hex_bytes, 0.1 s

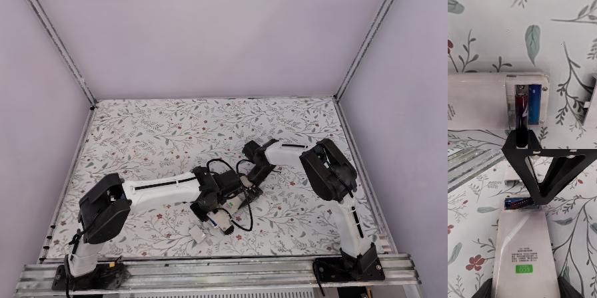R 47 869 352, -62 56 -55, -66 -1 75, 54. L -41 851 304, 2 100 5, -75 5 -66, 9. Camera 889, 1 83 55, 100 -1 0

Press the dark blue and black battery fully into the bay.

800800800800800800D9F8047FC7FC800800800FFF
